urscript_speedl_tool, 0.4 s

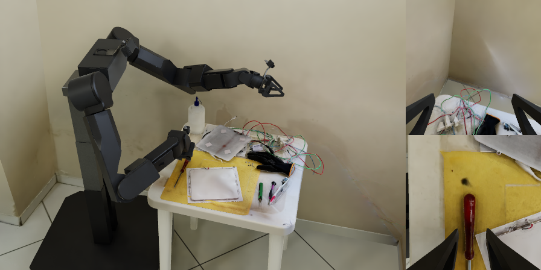R -75 1184 1551, 15 91 38, 97 -5 -26, 36. L 329 929 1688, 92 33 -19, -10 -26 -96, 99. Camera 1232, 0 56 83, 100 0 0

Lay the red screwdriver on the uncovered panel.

speedl(in_tool([-0.001, -0.006, 0.004, 0.02, 0.00, 0.04]), a=5) # right
rq_move(160) # right
speedl(in_tool([0.000, 0.000, 0.000, 0.00, 0.00, 0.00]), a=5) # left
rq_move(2) # left
